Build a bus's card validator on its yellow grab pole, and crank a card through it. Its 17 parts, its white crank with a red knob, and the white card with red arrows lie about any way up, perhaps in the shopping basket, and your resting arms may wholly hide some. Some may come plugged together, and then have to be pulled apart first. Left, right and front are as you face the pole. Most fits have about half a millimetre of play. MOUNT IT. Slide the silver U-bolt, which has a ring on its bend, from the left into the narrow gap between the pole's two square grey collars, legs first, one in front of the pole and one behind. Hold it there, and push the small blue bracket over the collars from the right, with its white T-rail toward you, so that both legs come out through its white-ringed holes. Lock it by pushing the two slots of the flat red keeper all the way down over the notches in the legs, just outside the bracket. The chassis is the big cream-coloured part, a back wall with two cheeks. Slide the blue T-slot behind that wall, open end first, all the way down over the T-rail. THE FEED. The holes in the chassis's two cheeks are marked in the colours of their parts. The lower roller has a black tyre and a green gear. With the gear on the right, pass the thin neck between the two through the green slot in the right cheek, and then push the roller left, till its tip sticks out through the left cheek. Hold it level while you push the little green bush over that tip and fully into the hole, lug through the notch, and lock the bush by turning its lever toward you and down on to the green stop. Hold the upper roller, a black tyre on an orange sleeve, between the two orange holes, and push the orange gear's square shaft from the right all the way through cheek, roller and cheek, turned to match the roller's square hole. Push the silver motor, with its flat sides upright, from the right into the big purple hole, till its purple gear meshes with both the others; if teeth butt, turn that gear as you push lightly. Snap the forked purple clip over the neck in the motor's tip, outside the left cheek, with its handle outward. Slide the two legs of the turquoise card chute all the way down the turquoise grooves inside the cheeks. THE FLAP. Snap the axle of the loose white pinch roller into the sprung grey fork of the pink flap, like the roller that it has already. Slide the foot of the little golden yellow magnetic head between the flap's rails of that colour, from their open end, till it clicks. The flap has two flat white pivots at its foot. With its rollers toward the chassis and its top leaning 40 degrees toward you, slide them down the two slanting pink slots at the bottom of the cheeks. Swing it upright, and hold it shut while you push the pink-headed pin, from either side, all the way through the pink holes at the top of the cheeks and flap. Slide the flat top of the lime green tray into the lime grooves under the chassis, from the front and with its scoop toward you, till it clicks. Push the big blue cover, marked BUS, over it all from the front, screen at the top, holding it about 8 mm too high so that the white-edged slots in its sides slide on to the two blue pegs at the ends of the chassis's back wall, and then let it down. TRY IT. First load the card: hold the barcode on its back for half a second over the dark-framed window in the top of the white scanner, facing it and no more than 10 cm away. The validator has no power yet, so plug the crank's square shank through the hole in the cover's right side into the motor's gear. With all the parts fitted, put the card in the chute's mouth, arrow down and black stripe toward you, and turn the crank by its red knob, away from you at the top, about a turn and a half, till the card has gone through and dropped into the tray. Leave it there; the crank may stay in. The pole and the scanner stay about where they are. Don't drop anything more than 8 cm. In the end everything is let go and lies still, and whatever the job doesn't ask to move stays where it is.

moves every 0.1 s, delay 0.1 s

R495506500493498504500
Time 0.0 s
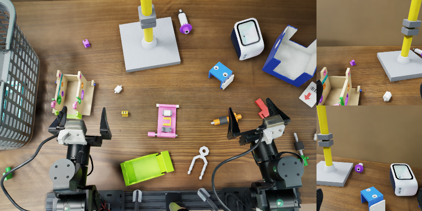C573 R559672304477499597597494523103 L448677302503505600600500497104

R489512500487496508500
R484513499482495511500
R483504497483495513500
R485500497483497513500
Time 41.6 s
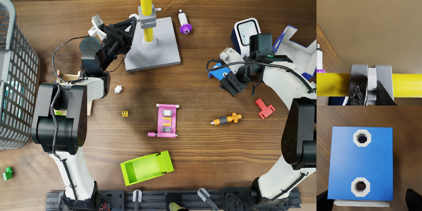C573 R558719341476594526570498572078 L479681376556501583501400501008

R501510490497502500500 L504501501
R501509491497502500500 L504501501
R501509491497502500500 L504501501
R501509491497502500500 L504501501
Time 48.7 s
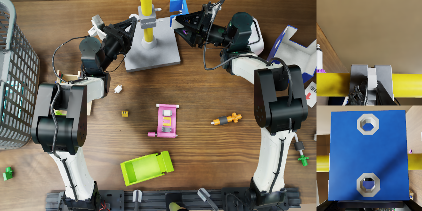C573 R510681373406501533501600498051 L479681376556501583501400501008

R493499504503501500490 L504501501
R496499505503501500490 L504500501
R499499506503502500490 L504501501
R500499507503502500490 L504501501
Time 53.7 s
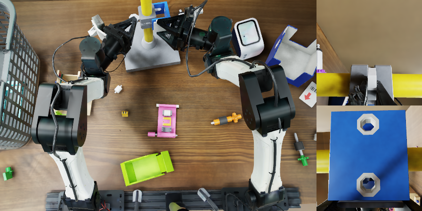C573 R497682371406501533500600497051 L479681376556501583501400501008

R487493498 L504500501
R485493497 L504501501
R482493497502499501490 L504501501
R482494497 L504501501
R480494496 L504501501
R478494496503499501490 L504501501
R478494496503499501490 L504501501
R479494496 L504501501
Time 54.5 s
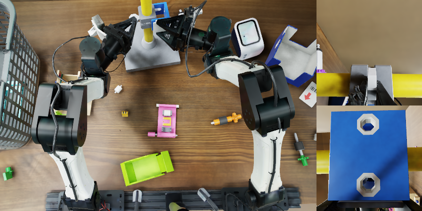C573 R497683371406501534500600498051 L479681376556501583501400501008

R480493496 L504501501
R480493496 L504501501
R480493496 L504501501
R480493496 L504501501
R480493496 L504501501
R480493496 L504501501
R480494496 L504501501
R480493496 L504501501
R480493496 L504501501
R480493496 L504501501
R480493496 L504501501
R500500500500500500490 L504501501
L504501501
L504501501
L504501501
R500498500 L504501501
R502496501 L504501501
R502494501501499500490 L504501501
R502492501 L504501501
R498493500 L504501501
R494493499 L504501501
R495493500 L504501501
R494493500 L504501501
R493493500 L504501501
R493493500 L504500501
R493493500 L504501501
R493493500 L504501501
R493492500 L504501501
R493493500 L504501501
R494492500 L504501501
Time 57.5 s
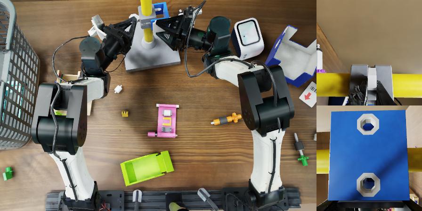C573 R496683371406502533501600499051 L479681376556501583501400501008

R494492500 L504501501
R494492500 L504501501
R494492500 L504501501
R494492500 L504501501
R494492500 L504501501
R494492500 L504501501
R494492500 L504501501
R496491500 L504500501
R499491500 L504501501
R499490499 L504501501
R500490499 L504501501
R501489499 L504500501
R501489498 L504501501
R499489497 L504501501
R497489497 L504501501
R496490497 L504501501
R495490497 L504501501
R494491497 L504501501
R493491497 L504501501
R493491497 L504500501
R494491497 L504501501
R494491497 L504501501
R494491497 L504501501
R494492497 L504500501
R494492497 L504501501
R494492497 L504500501
R494491497 L504501501
R494492497 L504501501
R494492497 L504501501
R494492497 L504501501
R494492497 L504501501
R494491497 L504501501
R497492498 L504501501
R500492500 L504501501
R501492500502500501490 L504501501
R503492501 L504501501
R505493502502501501490 L504501501
R506493502503501501490 L504501501
R508492502 L504501501
R509491502502501501490 L504501501
R511491502 L504500501
R512490502501500501490 L504501501
R509491501 L504501501
R506491501 L504501501
R506491501 L504501501
R507491501 L504501501
R507491501 L504501501
R507491501 L504501501
R507491501 L504501501
R506491501 L504501501
R506491501 L504501501
R506491501 L504501501
R505491500 L504500501
R504491500 L504501501
R504492500 L504501501
R504492500 L504501501
R504492500 L504501501
R504492500 L504501501
R503492500 L504501501
R503492500 L504501501
R503493500 L504501501
R503493500 L504501501
R503493500 L504501501
R503493500 L504501501
R503493500 L504501501
R503493500 L504501501
R503493500 L504501501
R503493500 L504501501
R503493500 L504501501
R503493500 L504501501
R500493499500499500490 L504501501
R498493497 L504501501
R496492496501498500490 L504501501
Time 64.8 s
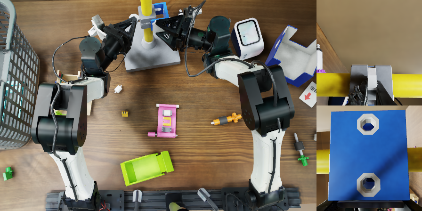C573 R496683371406502533502600499051 L479681376556501583501400501008

R493492495 L504501501
R493492495 L504501501
R492492495 L504501501
R491492495 L504500501
R491492495 L504501501
R490492495 L504501501
R490493495 L504501501
R489493495 L504501501
R489493494 L504501501
R488493494 L504501501
R488493494 L504501501
R488493494 L504501501
R488493494 L504501501
R488493494 L504500501
R490493496 L504500501
R490493496 L504501501
R491493496 L504501501
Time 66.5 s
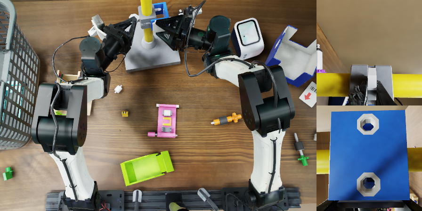C573 R496683371406502533502600498051 L479681376556501583501400501008

R491493496 L504501501
R491494496 L504501501
R491493496 L504500501
R492494496 L504501501
R492494497 L504501501
R492494497 L504500501
R492494497 L504501501
R492494497 L504501501
R492494497 L504501501
R492494497 L504500501
R492494497 L504501501
R492494497 L504501501
R496493498503499500490 L504501501
R498493499505500499490 L504500501
R499493500505500498490 L504501501
R498492499506500498490 L504501501
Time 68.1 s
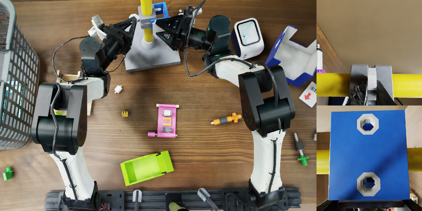C573 R496683371406503534503600498051 L479681376556501583501400501008

R497492499508499497490 L504501501
R498492499508499498490 L504501501
R498492499507499499490 L504501501
R498492499505499501490 L504500501
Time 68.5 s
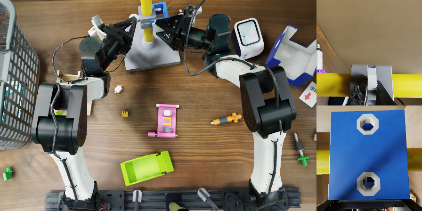C573 R496683371406505534505600499051 L479681376556501583501400501008

R499492499502498503490 L504501501
R498492499500498504490 L504501501
R497491498498498505490 L504501501
R498492498498498505490 L504501501
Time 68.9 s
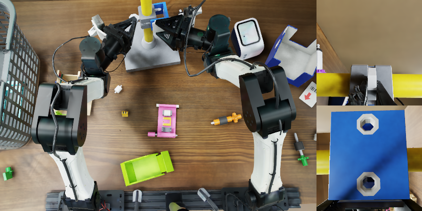C573 R496683371406504535504600498051 L479681376556501583501400501008

R498493498498497504490 L504501501
R497492498500497503490 L504501501
R496492498501497502490 L504501501
R496493498502497501490 L504501501
R496494498503497500490 L504501501
R496494498502497501490 L504501501
R495494498502497501490 L504501501
R495494498501497502490 L504501501
R495495498501497502490 L504501501
R495495498500497502490 L504501501
R495495498500497502490 L504501501
R495495498500497502490 L504501501
R495495498500497502490 L504501501
R495495498500497502490 L504501501
R495495498500497502490 L504501501
R496495498500497502490 L504500501
R496495498500497502490 L504501501
R496495498500497502490 L504500501
R496495498500497502490 L504501501
R496495498500497502490 L504501501
R496495498500497502490 L504501501
R496496498500497501490 L504501501
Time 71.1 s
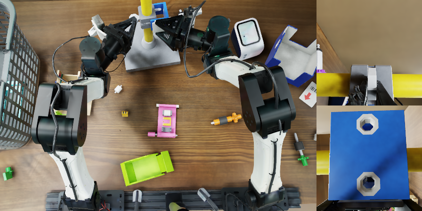C573 R496683371407503535503600498051 L479681376556501583501400501008

R496495498501497501490 L504501501
R496495498501497501490 L504500501
R502498502500500500490 L504501501
R508500506500503500490 L504501501
R508500506500503500490 L504501501
R511501508502504499490 L504501501
R513502511503506499490 L504501501
R514503511504506498490 L504501501
R515503512504506498490 L504501501
R515503511504506498490 L504501501
R515503511504505498490 L504501501
R515502510503505498490 L504501501
R515501510501505499490 L504501501
R515500508501504500490 L504501501
R515500507500503500490 L504501501
R517498506500501500490 L504501501
R518495505500499500490 L504500501
R515495503 L504501501
R513494502500498501490 L504500501
R512495502 L504500501
R510496502 L504500501
R510496502 L504501501
R510496502 L504501501
R510496502 L504501501
R510496502 L504501501
R510496502 L504501501
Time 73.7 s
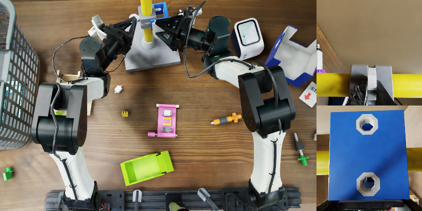C573 R496683371406503535502600497051 L479681376556501583501400501008

R510496502 L504501501
R509496502 L504501501
R508496501 L504501501
R507496501 L504501501
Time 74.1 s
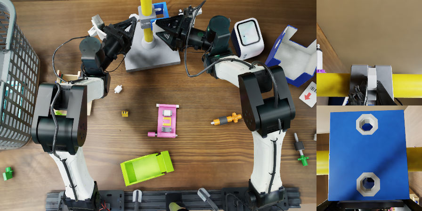C573 R496683371406503534502600497051 L479681376556501583501400501008

R507496501 L504501501
R508496501 L504501501
R508496501 L504501501
R508496501 L504501501
R507496501 L504501501
R507496501 L504501501
R508496501 L504501501
R508496501 L504500501
R502494499 L504500501
R498492498501498500490 L504500501
R497491498 L504501501
R497491498502499496490 L504501501
R497491498503499493490 L504501501
R497490498504500490490 L504501501
R496490498505502489490 L504501501
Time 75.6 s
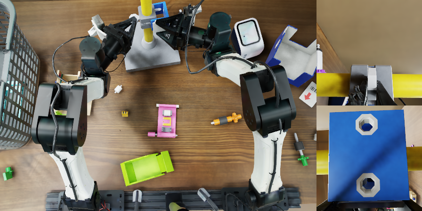C573 R497683371405507530507600497051 L479681376556501583501400501008

R495490498505503492490 L504501501
R495490498505503495490 L504500500
R496491498503503500490 L504500501
R497492498502503504490 L504500500
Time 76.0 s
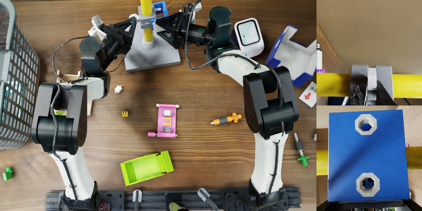C573 R497683371405511530510599497051 L479681376556501583500400502008

R497493498501503508490 L504501500
R497494498500503510490 L504501500
R497494498500503510490 L504501500
R497503498498503509490 L504501501
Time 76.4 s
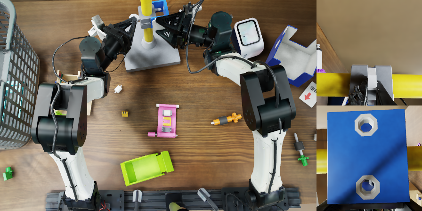C573 R496674370404495528494600497051 L479681376556501583500400502008

R498528500498505501490 L504500501
R497542500497505496490 L504500501
R499557507495509490490 L504500500
R503562511497511486490 L504501501
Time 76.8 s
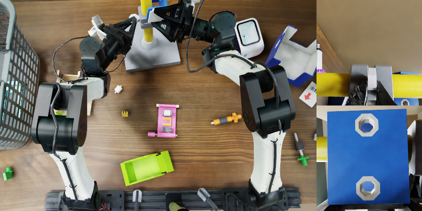C573 R494664368404487523486599499051 L479681376556501583500400502008

R503562511499511483490 L504501501
R503562510503512482490 L504500500
R503563510505511482490 L504501501
R503564510505511483490 L504501501
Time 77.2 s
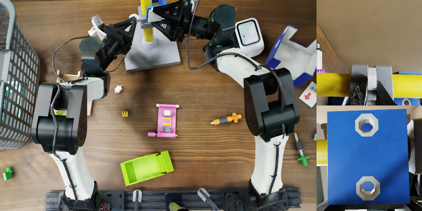C573 R493664368403494524493600496051 L479681376556501583500400502008

R503565510504511486490 L504501500
R503566509503510489490 L504500500
R504567510500510491490 L504501500
R503568510498511493490 L504501501
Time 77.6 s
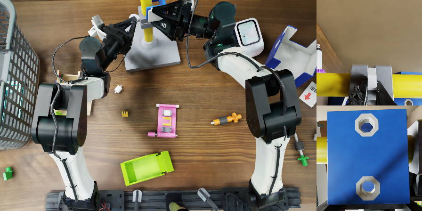C573 R493663368403494524494600500051 L479681376556501583500400502008

R503571510497510492490 L504500501
R503577510495510491490 L504500501
R502580510495510489490 L504500500
R502581510496510489490 L504501500
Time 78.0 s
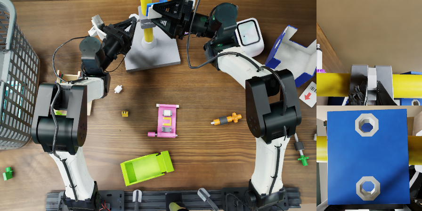C573 R494660368403491524491600501051 L479681376556501583500400502008

R502581510496510489490 L504501501
R502581510496510489490 L504501501
R503574510497509490490 L504500501
R506557509500509491490 L504500500
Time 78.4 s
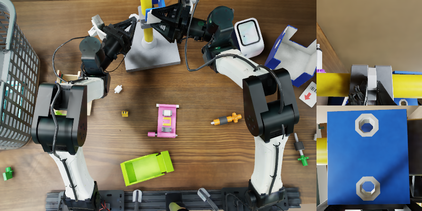C573 R492668368403495525495600500051 L479681376556501583500400502008

R506547509499508493490 L504500501
R507544508497507494490 L504500501
R507543507495506494490 L504500501
R507541507493505495490 L504501500
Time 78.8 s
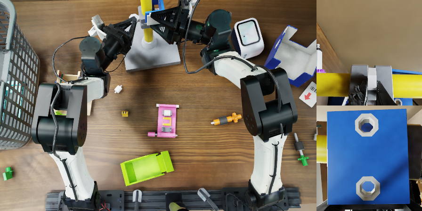C573 R492669368404495528497600507051 L479681376556501583500400502008

R507540506492504496490 L504501501
R507540506492504496490 L504501501
R507540506491504496490 L504500500
R507540506491504496490 L504501500
R507540506491504496490 L504500501
R507539506491504496490 L504500501
R507540506491504496490 L504500500
R507539506491504496490 L504501501
R507539506491504496490 L504501500
R507539506491504496490 L504500501
R500500500500500500490 L504501500
L504500500
L504501501
R500502501 L504500501
R504498503499502500490 L504501500
R507492505 L504500501
R510491506498502500490 L504501500
R514489507498501499490 L504500500
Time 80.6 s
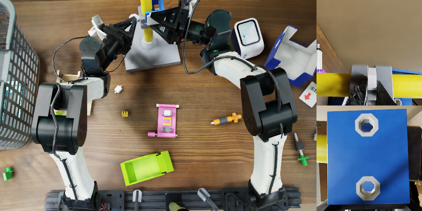C573 R492669368404496528497600507051 L479681376556501583500400502008

R522489509496501498490 L504501500
R527490510496500497490 L504500501
R536494512497500497490 L504501500
R543498515498501497490 L504500500
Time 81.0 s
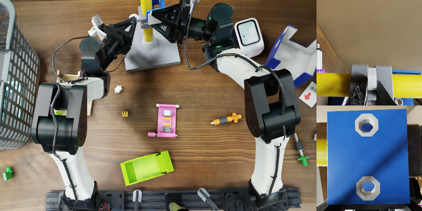C573 R495668368403500524500600499051 L479681376556501583500400502008

R544505516500503498490 L504501500
R544511517501504498490 L504501501
R536521515502505499490 L504500501
R525518510507503499490 L504500500
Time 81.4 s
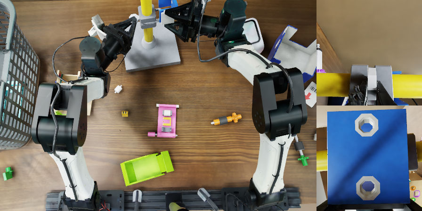C573 R506675372404504526502599489051 L479681376556501583500400502008

R511512504509502500490 L504500500
R504505503510501500490 L504500501
R502501503510501500490 L504501500
R502495504510501499490 L504500500
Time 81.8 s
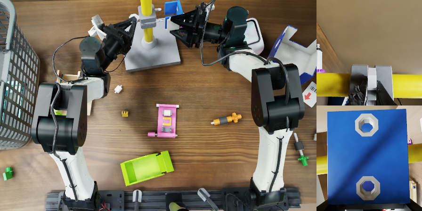C573 R507684373404505526501599488051 L479681376556501583500400502008

R498490503511501499490 L504501501
R495486502512501499490 L504501500
R492486502512502499490 L504500500
R494486503512502499490 L504500500
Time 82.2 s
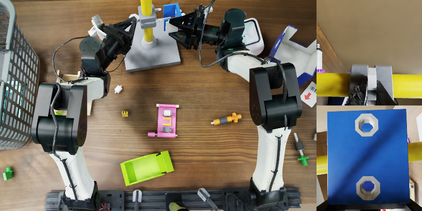C573 R505685371403505525502599487051 L479681376556501583500400502008

R495485504512503500490 L504501500
R496484506512503500490 L504500501
R496485506512503500490 L504500500
R497485505511503499490 L504500500
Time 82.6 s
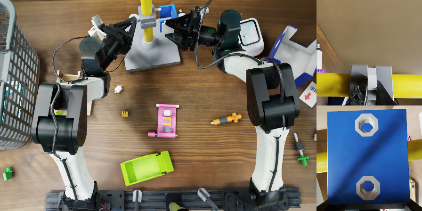C573 R503685371403505525502599487051 L479681376556501583500400502008

R499484505511503500490 L504500500
R501483505511503500490 L504500500
R502483505511502500490 L504501500
R502483505511502500490 L504501500
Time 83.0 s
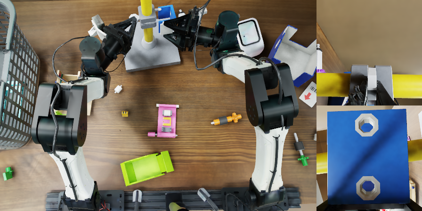C573 R502686371403505525502599487051 L479681376556501583500400502008

R502483505512502500490 L504500500
R502484505511502499490 L504501500
R502486504509502499490 L504501500
R502487504507501500490 L504501500
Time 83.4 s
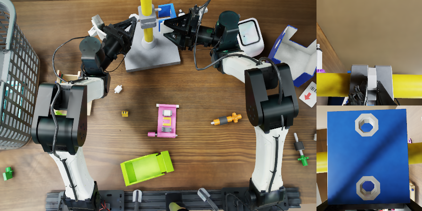C573 R502685371404504526502600493051 L479681376556501583500400502008

R502487503505501500490 L504501500
R502487503504501500490 L504501500
R501488503 L504500500
R501488502 L504501500
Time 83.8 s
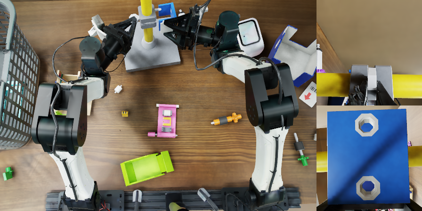C573 R502685372404504527503600495051 L479681376556501583500400502008

R501488502 L504501500
R501489502 L504501500
R501493501 L504501500
R501497501 L504501500
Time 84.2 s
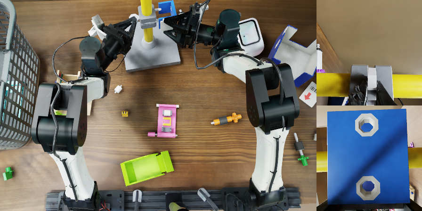C573 R502682372404503527502600497051 L479681376556501583500400502008

R501499501 L504501500
L504501500
L504501500
L504501500
L504501500
R499500500 L504500500
R497500500 L504501500
R496500500499500501490 L504501500
R494500499 L504501500
R492500499 L504501500
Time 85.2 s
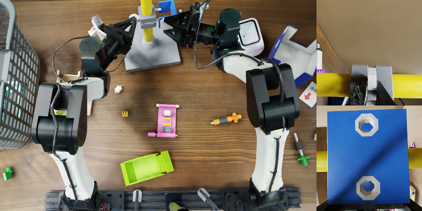C573 R502681372404503527502600497051 L479681376556501583500400502008

R491500498500500501490 L504501500
R489500498 L504500500
R489501498500501502490 L504501500
R489502498 L504501500
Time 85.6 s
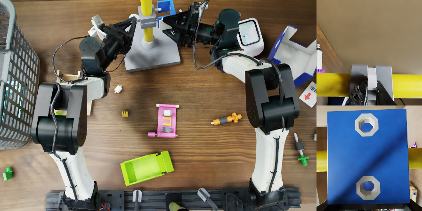C573 R501680372404501527501600499051 L479681376556501583500400502008

R489504498 L504501500
R492507498497501500490 L504501500
R493507498 L504500500
R494507499 L504500500
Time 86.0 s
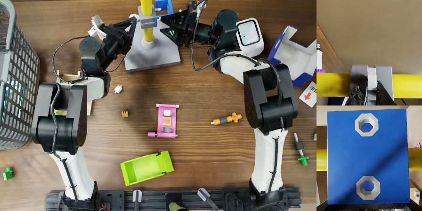C573 R500679371404500527500600500051 L479681376556501583500400502008

R494507499 L504501500
R494507499 L504500500
R495507499 L504500500
R497507499 L504501500
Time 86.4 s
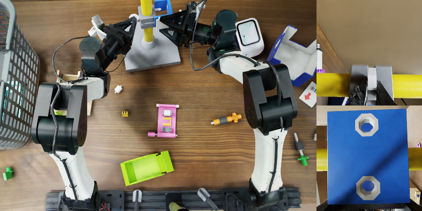C573 R499679371404500527500600499051 L479681376556501583500400502008

R497507499 L504500500
R497507499 L504501500
R497507500 L504501500
R498507500 L504501500
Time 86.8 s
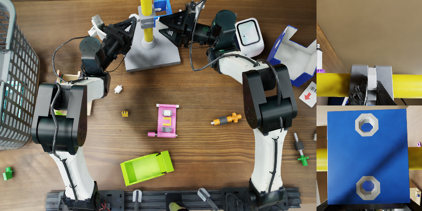C573 R497679371404500527500600499051 L479681376556501583500400502008

R504506501 L504501500
R507506501 L504500500
R507506501 L504501500
R505505500 L504500500
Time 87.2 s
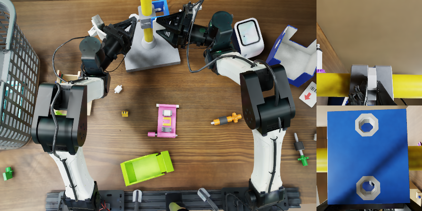C573 R496680371404501528500600498051 L479681376556501583500400502008

R504504500 L504501500
R504503500 L504501500
R504503500 L504500500
R503503500 L504501500
R502503499 L504501500
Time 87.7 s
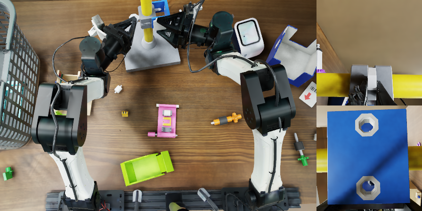C573 R497680371404501528500600498051 L479681376556501583500400502008

R500503499 L504501500
R500503499 L504500500
R499503499 L504501500
R499503499 L504501500
R499503499 L504500500
R499502499 L504500500
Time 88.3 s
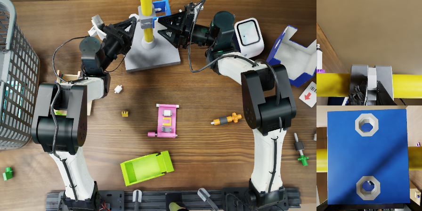C573 R498681371404501528500600498051 L479681376556501583500400502008

R499501499 L504500500
L504501500
L504501500
R498500499 L504500500
R496500499 L504501500
R495500499 L504501500
R494500499 L504501500
R494500499 L504501500
R493500499 L504500500
R492500499 L504501500
R491500499 L504501500
R489500499 L504501500
R488500499 L504500500
R489499499 L504501500
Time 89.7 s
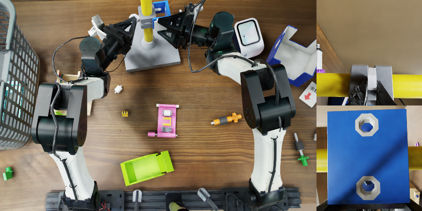C573 R497682371404501528501600498051 L479681376556501583500400502008

R490497499 L504501500
R491496499 L504501500
R491496499 L504501500
R491496499 L504501500
